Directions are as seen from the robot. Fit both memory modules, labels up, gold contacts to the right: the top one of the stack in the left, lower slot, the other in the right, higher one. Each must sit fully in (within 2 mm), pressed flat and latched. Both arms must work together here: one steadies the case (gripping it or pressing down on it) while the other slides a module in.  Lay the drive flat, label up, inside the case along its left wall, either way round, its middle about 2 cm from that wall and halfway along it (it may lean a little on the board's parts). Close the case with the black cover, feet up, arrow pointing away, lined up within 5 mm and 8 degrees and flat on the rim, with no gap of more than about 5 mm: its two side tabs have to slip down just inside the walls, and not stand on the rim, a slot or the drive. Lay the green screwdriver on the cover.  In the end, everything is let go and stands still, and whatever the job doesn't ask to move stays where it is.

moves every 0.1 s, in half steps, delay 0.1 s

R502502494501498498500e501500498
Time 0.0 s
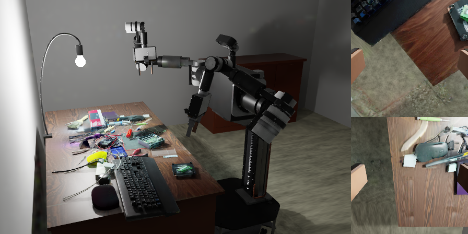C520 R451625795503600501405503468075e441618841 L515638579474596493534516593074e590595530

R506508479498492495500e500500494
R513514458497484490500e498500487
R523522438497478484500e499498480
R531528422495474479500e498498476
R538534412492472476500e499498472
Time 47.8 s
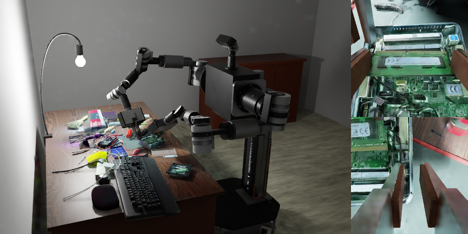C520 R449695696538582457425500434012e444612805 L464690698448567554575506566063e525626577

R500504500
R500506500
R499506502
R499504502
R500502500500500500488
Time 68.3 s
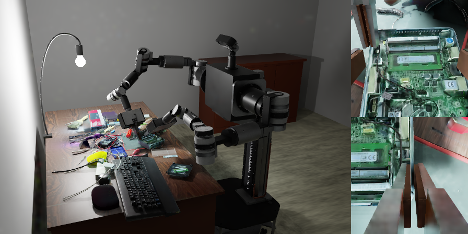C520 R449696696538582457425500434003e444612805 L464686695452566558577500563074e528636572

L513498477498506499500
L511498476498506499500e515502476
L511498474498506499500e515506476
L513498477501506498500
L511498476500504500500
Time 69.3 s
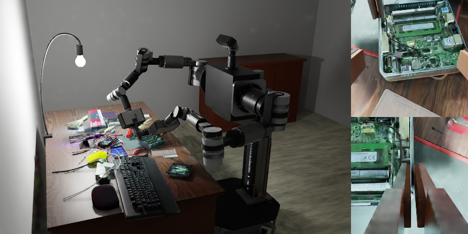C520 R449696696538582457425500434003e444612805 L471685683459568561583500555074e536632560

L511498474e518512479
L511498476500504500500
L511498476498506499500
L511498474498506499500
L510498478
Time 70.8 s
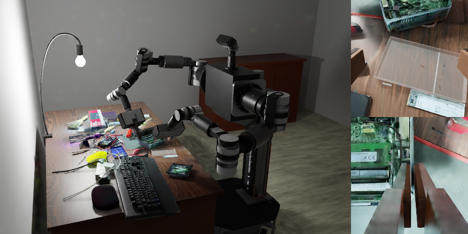C520 R449696696538582456425500434003e444612805 L481684663471571564592501540074e550635545

L508498479498504499500
L509500482
L508498484501502498500
L507498486501504498500e511516493
L505498487e508518495
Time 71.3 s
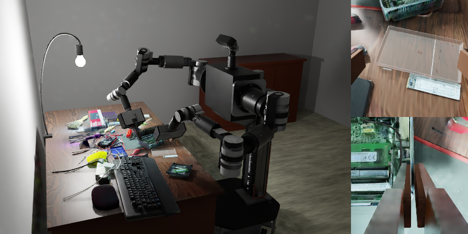C520 R449696696538582456425500434003e444612805 L483683658474572565593500537074e553635543

L506500489500502500500
L506500489498504499500
L503500491
L502498494
L504498495
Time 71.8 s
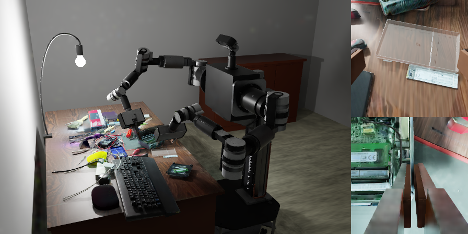C520 R449696696538582456425500434003e444612805 L484683656475572565593500536074e555637542

L503500492500502500500e505516498
L503500492e504518499
L504500495
L504500495500502500500
L502500494
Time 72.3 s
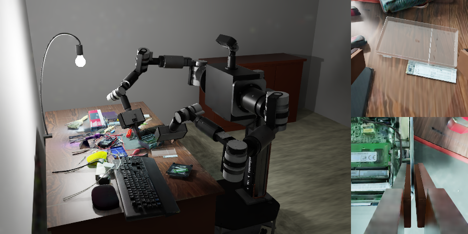C520 R449696696538582456425500434003e444612805 L485683654476572565594500534074e556639541

L501500496
L501500496498502499500
L501500496
L501498496e504516499
L504500495e504518499
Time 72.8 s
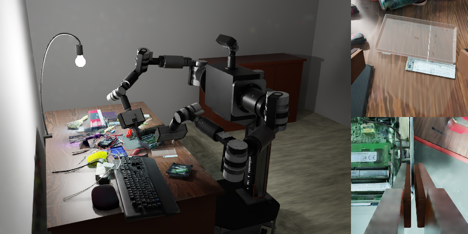C520 R449696696538582456425500434003e444612805 L486683653477573565594500533074e556639541

L503500497
L501500496500502500500
L501500496
L501500496
L501500496
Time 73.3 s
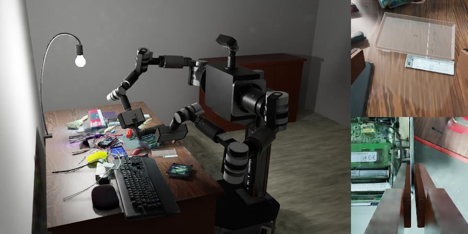C520 R449696696538582456425500434003e444612805 L486683652478573565595500532074e557641540

hold
hold
Le499512502
Le499512502
hold
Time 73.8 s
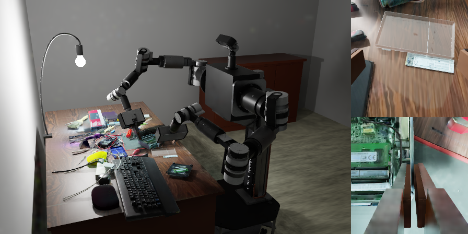C520 R449696696538582456425500434003e444612805 L486683652478573565595500532074e558642540

hold
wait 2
L504504495498502499500e503496499
L513516481494508500500e507478492
L523526466490512498500e517456483
L530534447489514496500e525440477
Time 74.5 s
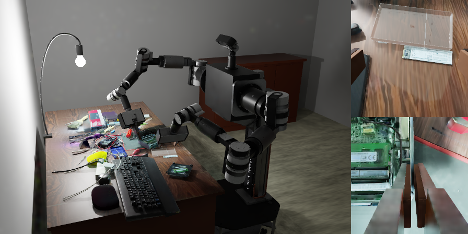C520 R449696696538582456425500434003e444612805 L490686648482576563596500527074e560636538

L535536432491516497500e535428474
L537532422492514497500e544424473
L537524416495510496500e550426473
L537514416e555430477
L532506422504502499500e557438478
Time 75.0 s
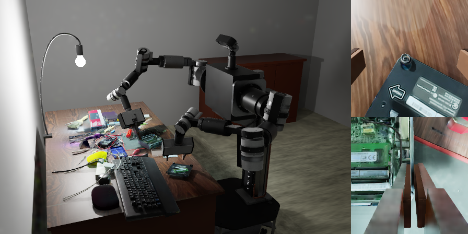C520 R449696696538582456425500434003e444612805 L500695627492579560599498516074e571619532

L526500433506500500500e553450483
L520498445506496502500e547462487
L514496462507496505500e538472490
L508496477e521484495
L503498491e507496498
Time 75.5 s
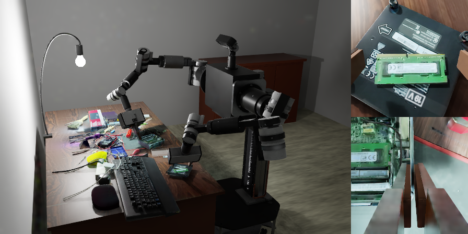C520 R449696696538582456425500434003e444612805 L505694615490576565598499517074e581609528

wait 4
L500502500
L500506500502500501500
L500508500
L500508500501498503500
L500506500
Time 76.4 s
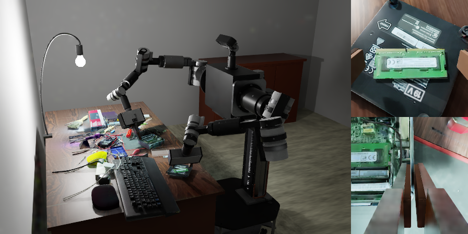C520 R449696695538582456425500434003e444612805 L505696614488575565598500518074e583609528

L502506501
L500506500
L500504500502500501500
L500504500e506514496
L500506500
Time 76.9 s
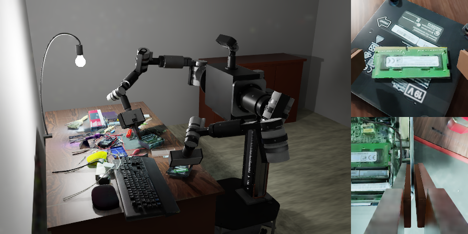C520 R449696695538582456425500434003e444612805 L505697614488574566598500518074e583610527

L500506500
L500504500
L500504500
L500506500
L500506500
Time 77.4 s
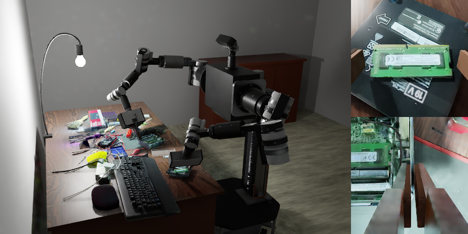C520 R449696695538582456425500434003e444612805 L505698614488574566598500518074e583612527

L502504501
L500504500
hold
hold
hold
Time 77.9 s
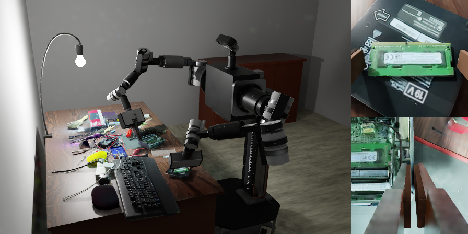C520 R449696695538582456425500434003e444612805 L505699614488574566598500518074e583612527

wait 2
L500502500
L500502500500500500495
L502500501500500500495
L502500501500500500493
L500500500500500500493
L501500498500500500493
L500500500500500500493
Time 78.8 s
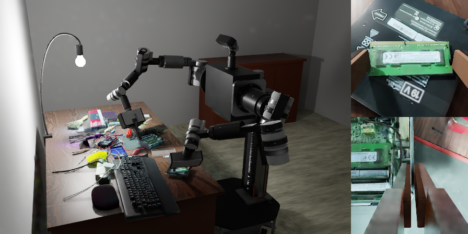C520 R449696695538582456425500434003e444612805 L505699614488574566598500518063e583612527

L500500500500500500493
L500500500500500500493
L500500500500500500495
L500500500500500500507
hold
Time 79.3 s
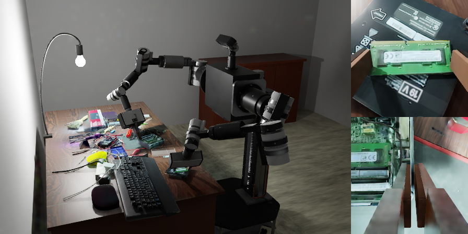C520 R449696695538582456425500434003e444612805 L505699614488574566598500518062e583612527

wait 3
L500496500
L500492500
L500482500
L500474500
L500470500
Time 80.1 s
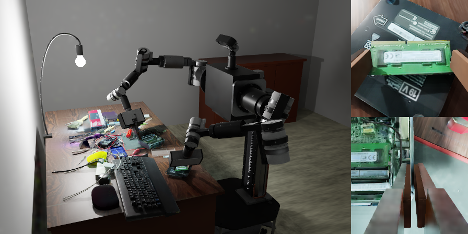C520 R449696695538582456425500434003e444612805 L506695614488574566598500518062e584611527

L500466500
L498468499
L497472501
L499484502
hold
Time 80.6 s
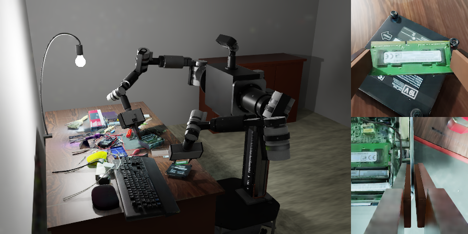C520 R449696695538582456425500434003e444612805 L506688614488574566598500518062e585608528

hold
hold
L490500503498498499500e490494505
L468502512493494495500e462484518
L443502528487488489500e428470535
L423500547485486488500e402462554
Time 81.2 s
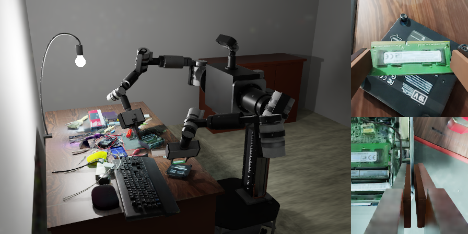C520 R449696695538582456425500434003e444612805 L498689617487578561597497524062e576604533

L412496566484484490500e391458571
L411496581482482491500e388458585
L419496590485484495500e397464590
L432496588489486496500e413472588
L452498574492490497500e435480572
